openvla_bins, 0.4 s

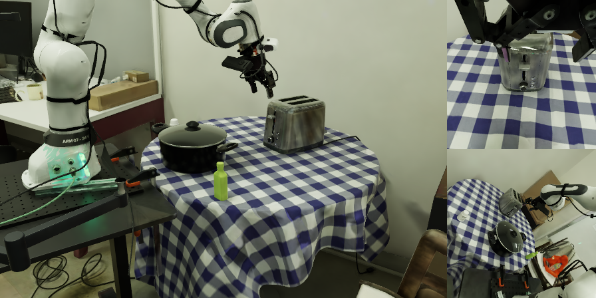R 143 -194 1465, 24 83 51, 55 32 -77, 87. Camera 609, 0 -93 -38

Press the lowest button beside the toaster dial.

done
